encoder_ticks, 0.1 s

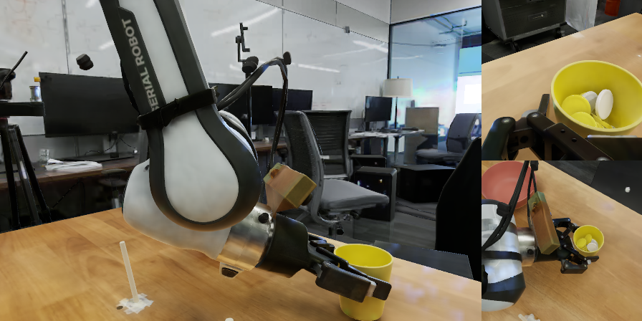R joints 1 41 -5 -118 -142 131 -13, 665 -142 52, 76 -52 -39, -55 -83 3, 88. Camera 253 -354 280, 64 76 -14, 76 -65 -2
2054,2518,1991,702,428,3539,1903,88

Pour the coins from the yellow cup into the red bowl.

2054,2523,1994,703,427,3524,1922,48
